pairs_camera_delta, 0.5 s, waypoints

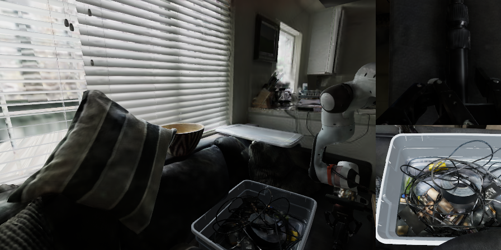R 707 519 847, -25 95 -16, -68 -6 73, 42. Camera 415, -3 -98 -21

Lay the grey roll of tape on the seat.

position x=+17 y=-62 z=+19 rotation rx=-0.2 ry=+0.0 rz=-0.5 grip=-1
